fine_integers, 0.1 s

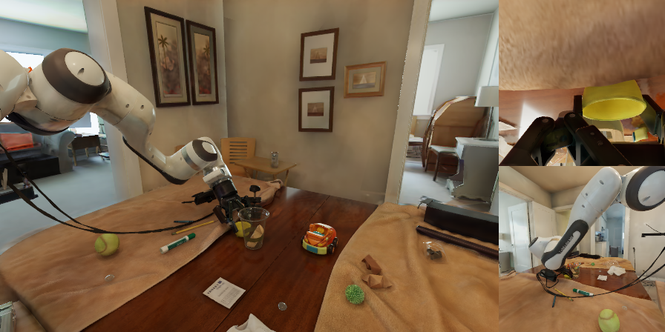R 655 115 33, 0 -67 -74, 100 0 0, 59. Camera 192 -445 445, 64 72 -27, 75 -66 -1
65475,11466,3340,17868,17922,-6960,5884

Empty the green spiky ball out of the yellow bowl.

65455,11461,3369,17901,17913,-6866,7602
